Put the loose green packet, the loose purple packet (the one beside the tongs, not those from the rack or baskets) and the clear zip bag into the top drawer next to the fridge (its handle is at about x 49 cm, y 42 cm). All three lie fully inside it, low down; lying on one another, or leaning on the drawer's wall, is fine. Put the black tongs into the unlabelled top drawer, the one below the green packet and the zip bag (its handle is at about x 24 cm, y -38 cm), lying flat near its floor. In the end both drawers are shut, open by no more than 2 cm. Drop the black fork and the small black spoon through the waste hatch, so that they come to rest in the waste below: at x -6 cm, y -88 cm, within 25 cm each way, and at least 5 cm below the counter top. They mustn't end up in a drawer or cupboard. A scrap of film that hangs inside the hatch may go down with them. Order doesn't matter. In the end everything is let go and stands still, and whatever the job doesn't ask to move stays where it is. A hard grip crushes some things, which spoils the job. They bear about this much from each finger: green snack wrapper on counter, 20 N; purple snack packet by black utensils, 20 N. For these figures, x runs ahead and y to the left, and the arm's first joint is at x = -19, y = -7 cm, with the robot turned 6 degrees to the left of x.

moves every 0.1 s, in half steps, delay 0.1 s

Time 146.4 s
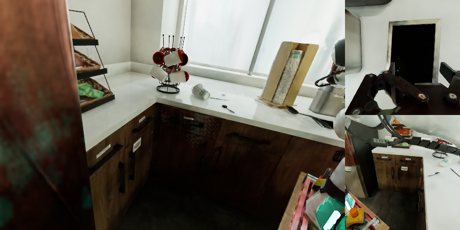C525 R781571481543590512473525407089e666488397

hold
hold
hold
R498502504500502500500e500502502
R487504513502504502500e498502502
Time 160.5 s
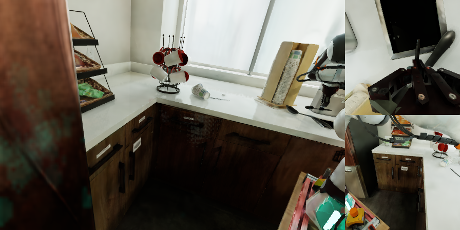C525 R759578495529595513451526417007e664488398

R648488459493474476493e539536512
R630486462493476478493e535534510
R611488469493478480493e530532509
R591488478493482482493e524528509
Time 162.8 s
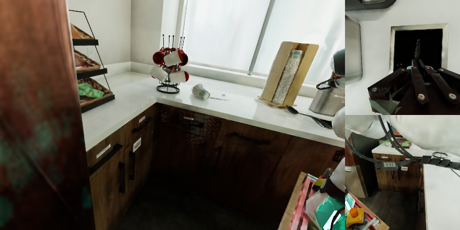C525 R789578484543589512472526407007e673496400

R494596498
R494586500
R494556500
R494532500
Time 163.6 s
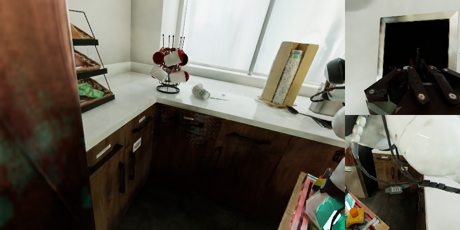C525 R790594483544589511473525407024e674504403

R478434497502500506531
R470416491502500506522
R459408484500500506528
R449410476496500506518
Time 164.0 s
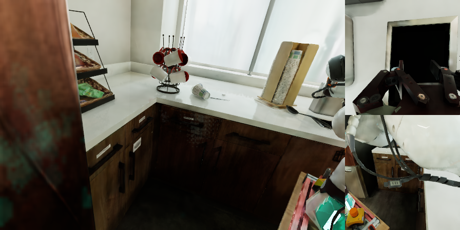C525 R790586485545588513473528408058e673500402

R440418469494500508529
R438428465494500508522
R448452464494500508513
R460476466494500506500
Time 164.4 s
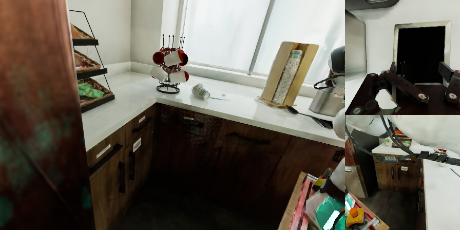C525 R785572485545588515474529408089e669493400

R468494467494502506500
R475504469492502506500
R477504473492502504500
R479502475494500504500
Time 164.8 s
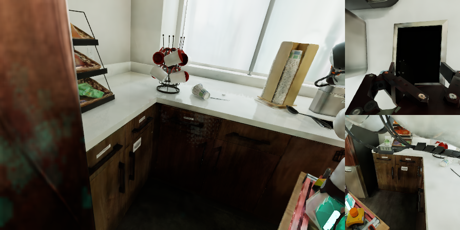C525 R784572484544589514474527408089e667490398

R481498479
R483496485
R488496493
R494498498
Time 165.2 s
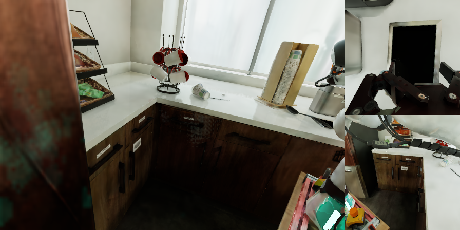C525 R782571481543590512473525407089e667488397

R498502504
R500504506
R502504506
R504502506
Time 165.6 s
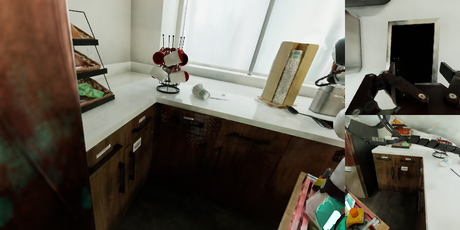C525 R780571481542590512473525407089e666487396

R506502504
R508500502
R508500502
R508500504
R506500504
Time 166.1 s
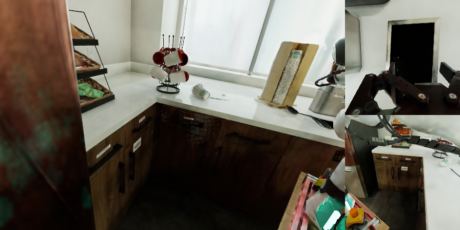C525 R781572481542590512472525407089e666487396

R504498506
R504498506
R504498506
R504500504
R504502502
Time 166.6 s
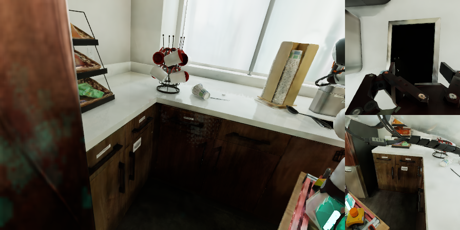C525 R781571481542590513473526407089e666487396

R504502502
R504504502
R502502502
hold
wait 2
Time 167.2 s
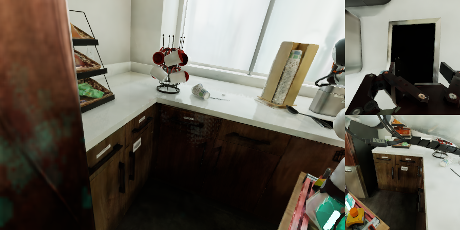C525 R781571481542590512473526407089e667488396

hold
hold
hold
hold
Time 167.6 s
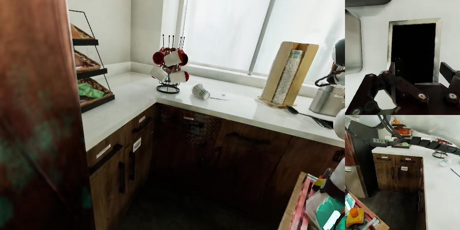C525 R781571481542590512473526407089e667488396

hold
hold
hold
hold
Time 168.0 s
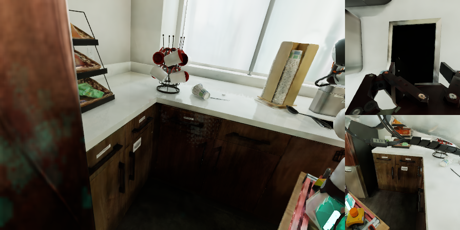C525 R781571481543590512473526407089e667488396

done
